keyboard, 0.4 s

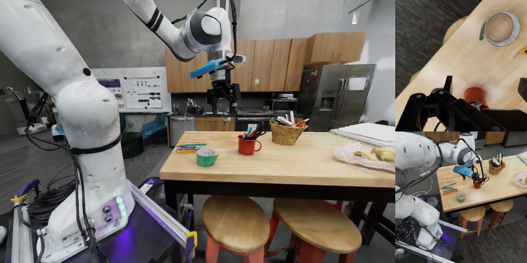R 99 74 516, 8 99 -8, -59 11 80, 85. Camera 286, 0 27 96, 100 2 0

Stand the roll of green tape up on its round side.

> a1 f8 w1 i1 e8 j4 x41
